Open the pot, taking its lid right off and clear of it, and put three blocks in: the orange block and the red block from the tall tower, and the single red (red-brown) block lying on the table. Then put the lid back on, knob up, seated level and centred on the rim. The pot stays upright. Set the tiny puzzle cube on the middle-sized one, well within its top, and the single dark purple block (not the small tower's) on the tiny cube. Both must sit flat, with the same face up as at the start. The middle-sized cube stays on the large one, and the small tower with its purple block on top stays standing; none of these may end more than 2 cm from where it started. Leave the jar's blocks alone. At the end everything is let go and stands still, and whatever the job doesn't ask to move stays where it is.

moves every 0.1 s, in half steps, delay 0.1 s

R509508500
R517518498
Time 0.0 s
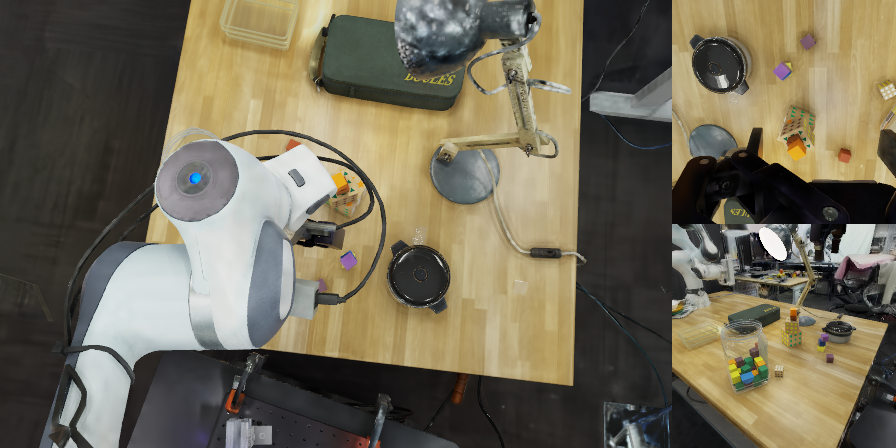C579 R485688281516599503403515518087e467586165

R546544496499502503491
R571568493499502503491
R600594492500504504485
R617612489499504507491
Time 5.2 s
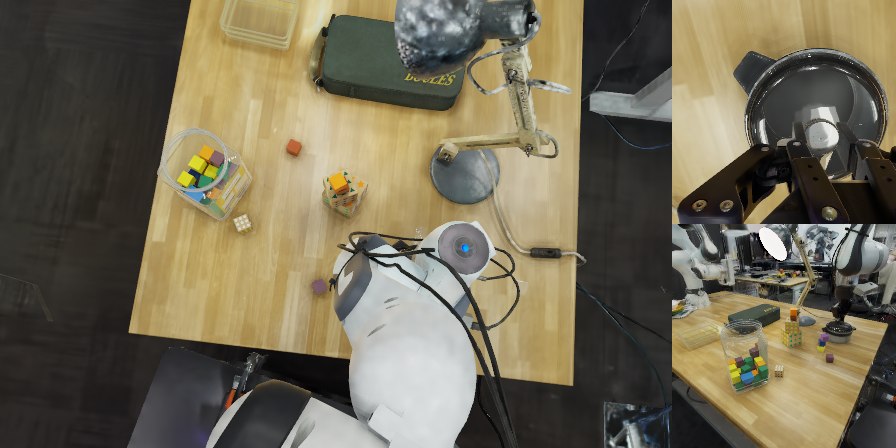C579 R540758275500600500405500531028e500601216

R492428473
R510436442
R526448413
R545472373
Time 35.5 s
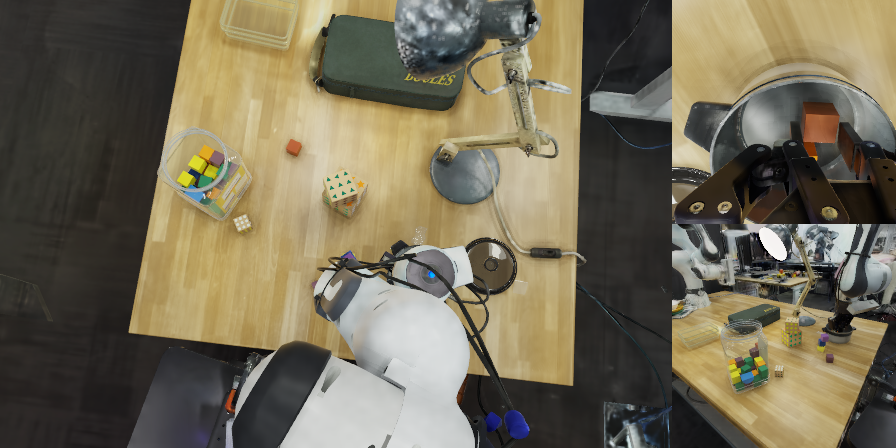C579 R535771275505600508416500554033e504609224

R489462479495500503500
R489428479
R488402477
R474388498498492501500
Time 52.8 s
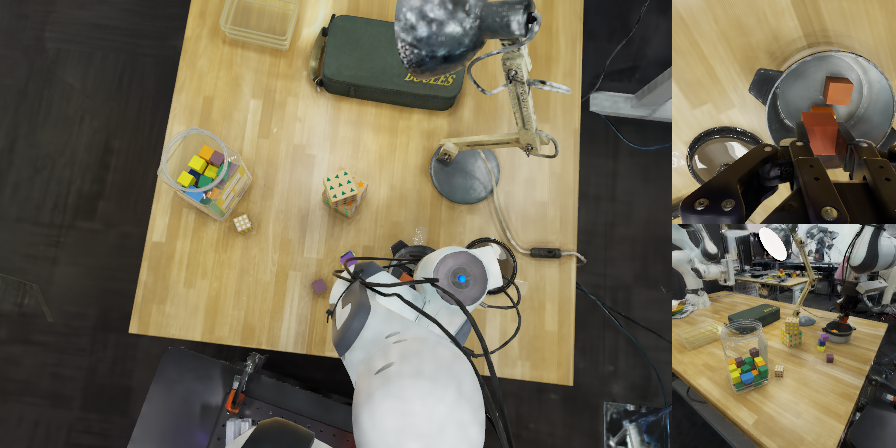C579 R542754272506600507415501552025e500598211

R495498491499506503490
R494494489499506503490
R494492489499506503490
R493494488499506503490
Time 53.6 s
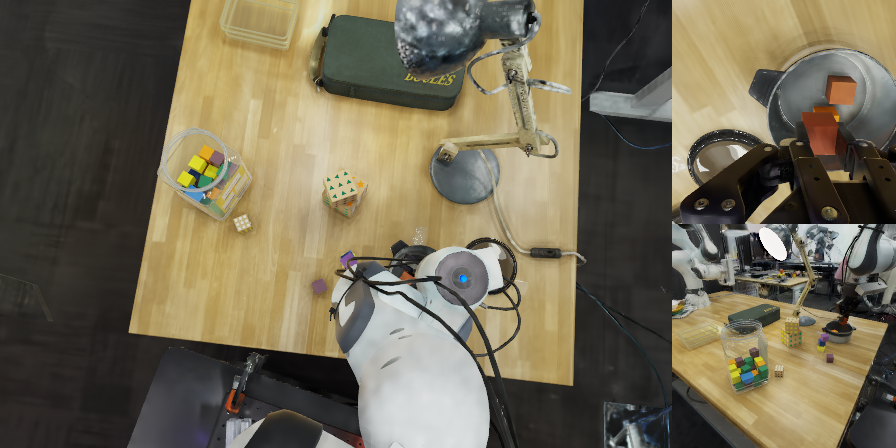C579 R543754272505600507416500554025e501599211

R491492491
R493492495
R495492496
R499494498
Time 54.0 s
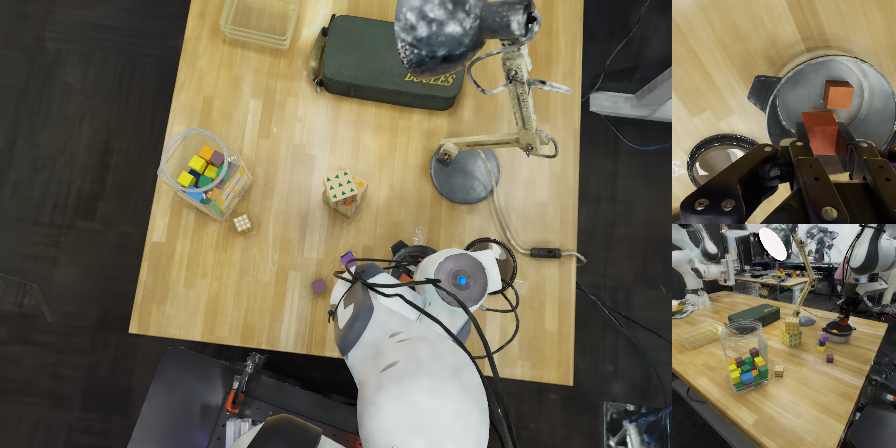C579 R542754271505600507416500554025e501599211

hold
hold
hold
hold
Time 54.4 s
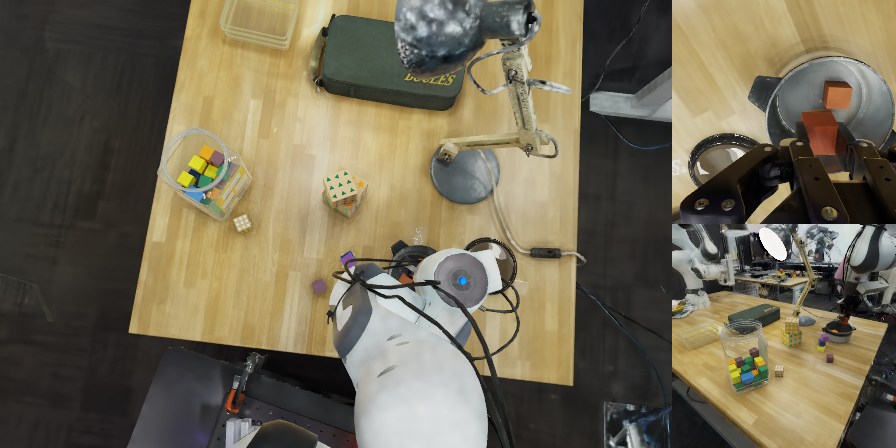C579 R542753271505600507416500554025e501598210

hold
R500516500
R499528503
R499550503
R501568506
R505576509
R508578514
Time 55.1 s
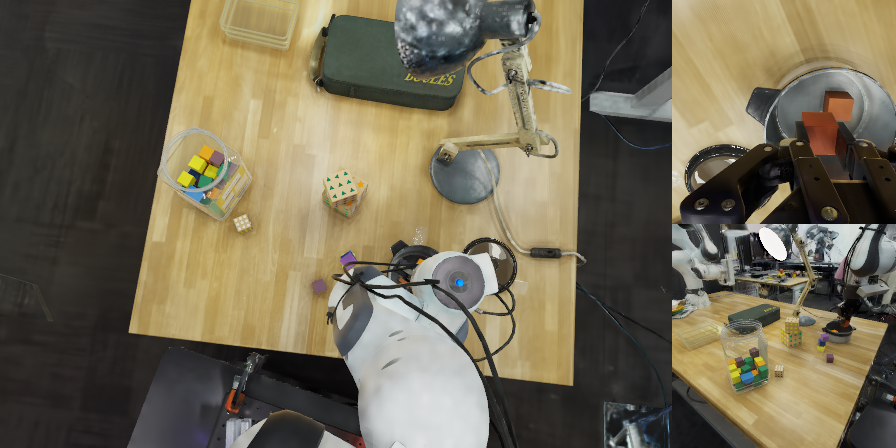C579 R540758269503600506416500554025e503600213

R511568517
R515558519
R516546521
R516538521
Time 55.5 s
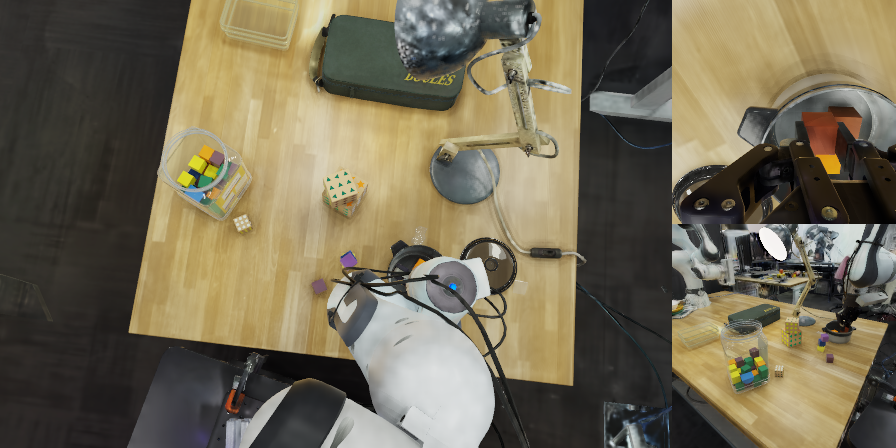C579 R540765268503600506416499554025e506605217

R515530519
R514524517
R516520517
R515516515
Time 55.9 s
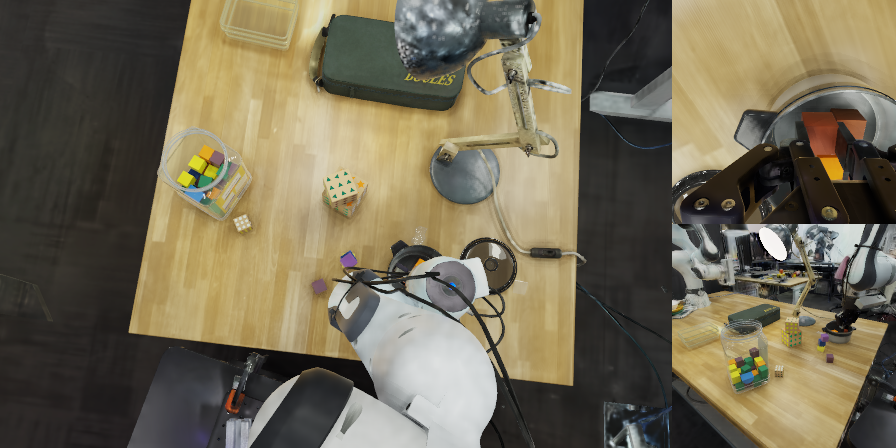C579 R540767269503600506416499554025e507606219

R515516515
R511516512
R507514510
R503508505
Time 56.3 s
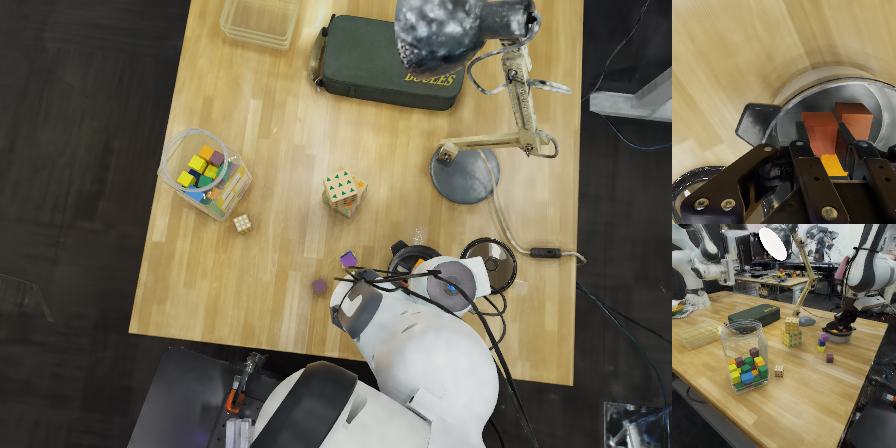C579 R542769270504600507416500555025e508608220

R500502504
hold
R499496498
R499496498
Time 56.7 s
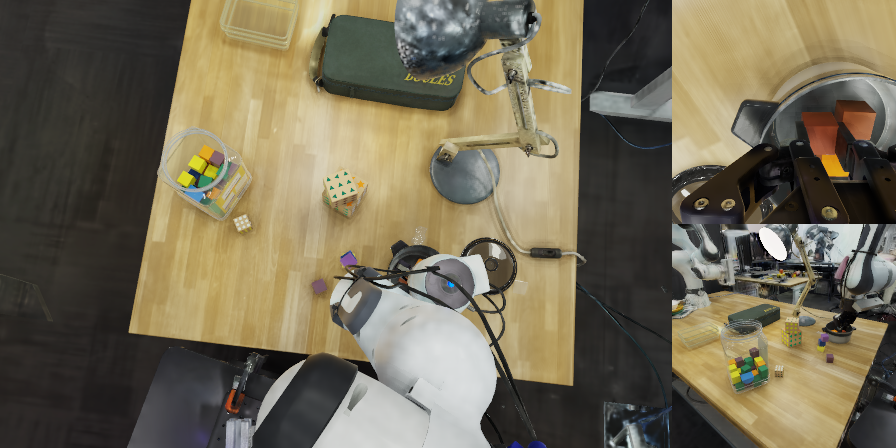C579 R542770271505600507416500554025e508609221

R498496496
R498496496
R498496496
R498496496
R498496496
R498496496
R498496496498500501514
R498496496498500501509
R498496496498500501509
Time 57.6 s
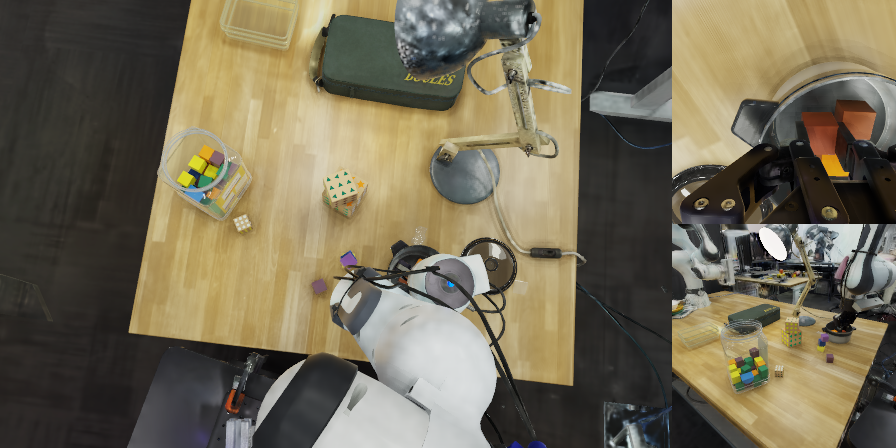C579 R542770271505600507416500554032e508609221

R498496496
R498496496
R498496496
R492480489
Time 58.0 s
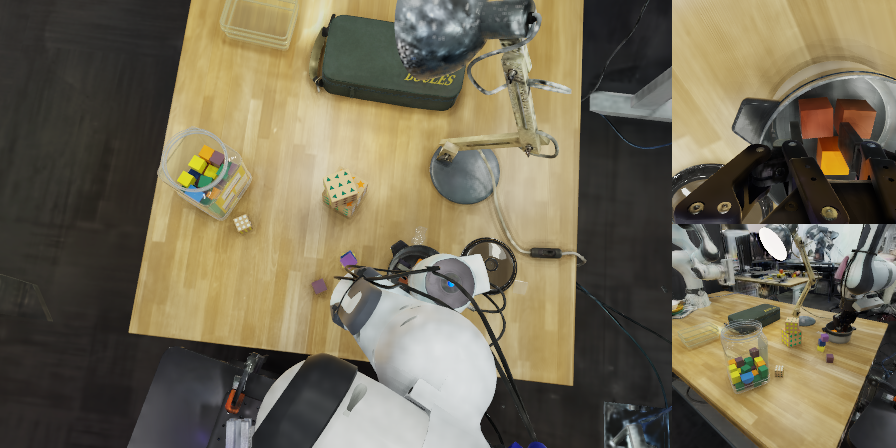C579 R542769271505600507416500554033e508608221

R487466480495500503500
R487438480
R489414483
R502410492
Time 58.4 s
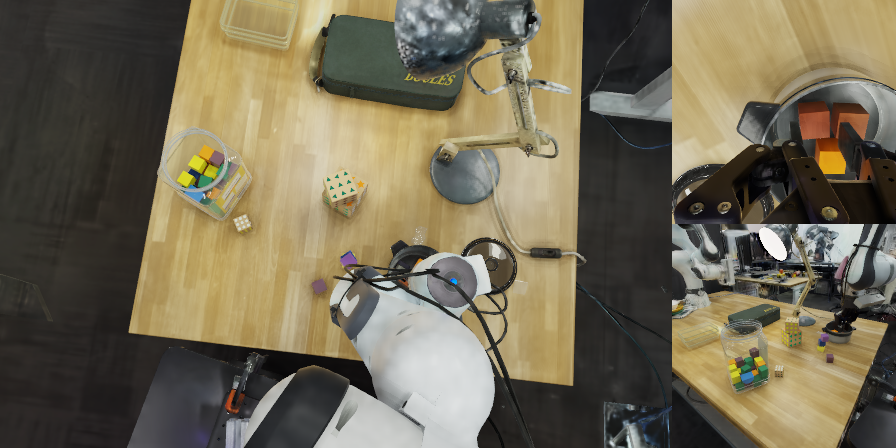C579 R541763269503600505416500554033e505604217

R512418498
R550444509499496503511
R585468518497494504511
R626496536494492506516
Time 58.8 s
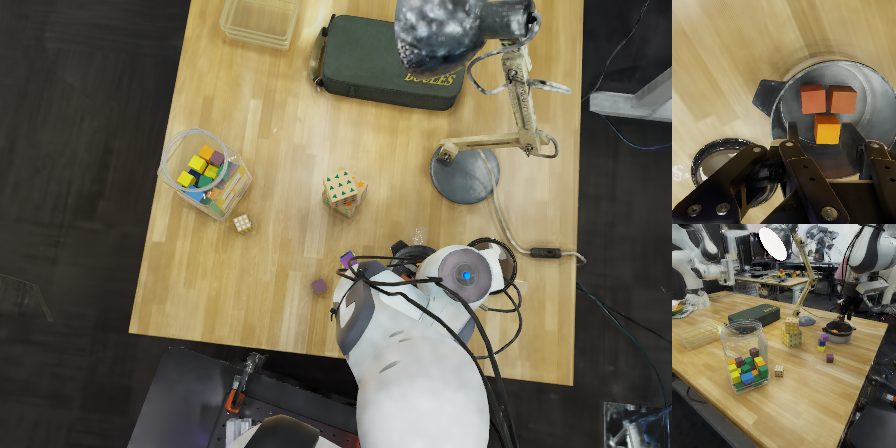C579 R545752269504600503416501554045e502599211

R652516554494490506508
R658538569495488507507
R655558573495488507500
R623576563497488506500
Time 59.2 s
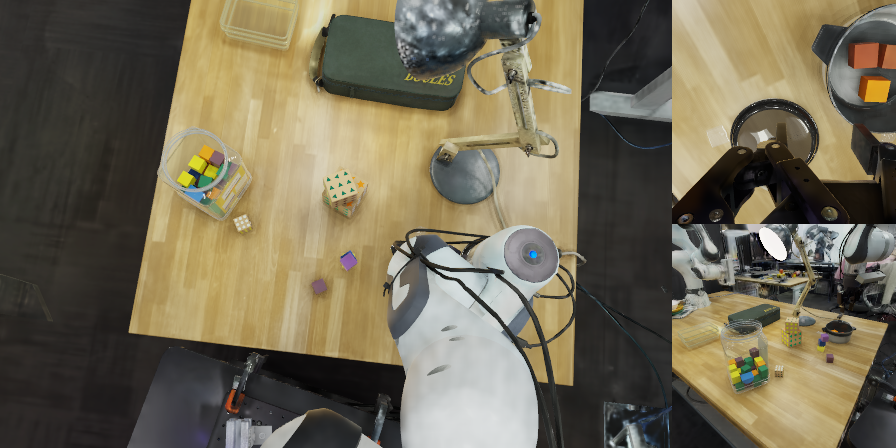C579 R566750275502600500414502552053e509603212

R593584554498490505500
R557578542500492504500
R533568532500494504500
R519548526502494504500
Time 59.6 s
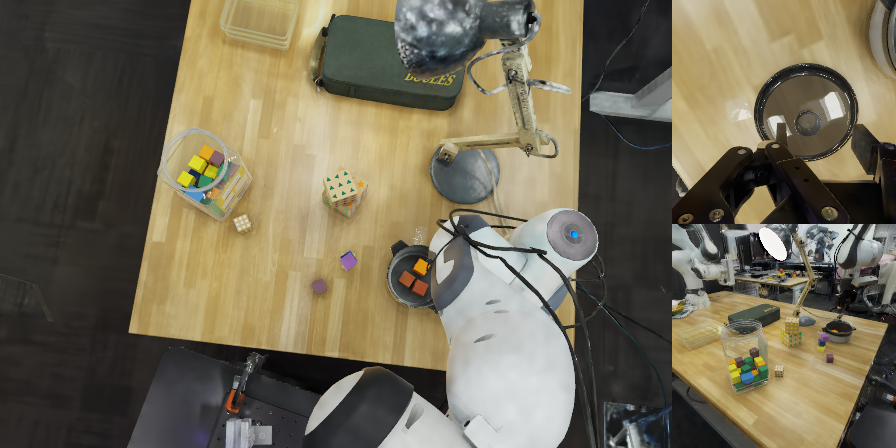C579 R576758279501600499414501550053e517611217

R513534520
R509524518
R509522516
R508522514
